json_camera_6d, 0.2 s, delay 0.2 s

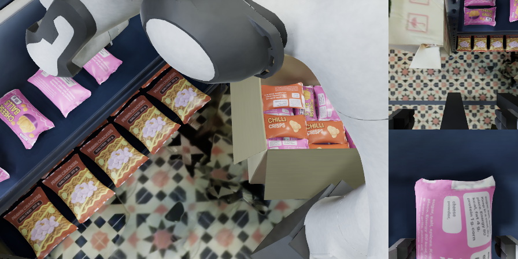R -232 -170 863, 1 38 93, 69 -67 27, 78. L -332 238 387, 0 39 92, 69 -67 28, 78. Camera 1316, 0 -38 -93
{"right": {"position": [-0.232, -0.170, 0.863], "rotation": [-0.726, -0.635, 0.264, 0.688, -0.673, 0.271], "gripper": 0.078}, "left": {"position": [-0.332, 0.238, 0.387], "rotation": [-0.726, -0.636, 0.263, 0.688, -0.668, 0.283], "gripper": 0.078}}

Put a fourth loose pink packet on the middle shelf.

{"right": {"position": [-0.150, -0.131, 0.816], "rotation": [-0.603, -0.737, 0.304, 0.798, -0.560, 0.226], "gripper": 0.073}, "left": {"position": [-0.332, 0.238, 0.387], "rotation": [-0.726, -0.636, 0.263, 0.688, -0.668, 0.283], "gripper": 0.078}}
